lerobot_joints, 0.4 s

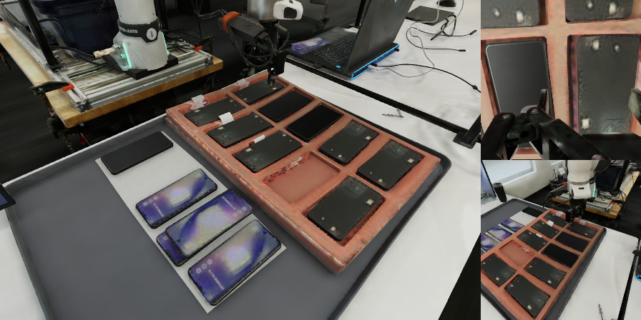R joints -32 8 42 -150 -14 157 -56, 423 98 93, 1 0 -100, -98 17 -1, 80. Camera 858 -480 466, -47 54 -69, 74 67 2
{"j1.pos": -31.7, "j2.pos": 8.2, "j3.pos": 42.1, "j4.pos": -150.2, "j5.pos": -13.9, "j6.pos": 157.1, "j7.pos": -56.1, "grip.pos": 92}

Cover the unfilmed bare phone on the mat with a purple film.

{"j1.pos": -17.5, "j2.pos": 12.7, "j3.pos": 43.4, "j4.pos": -144.2, "j5.pos": -19.9, "j6.pos": 153.5, "j7.pos": -33.9, "grip.pos": 92}
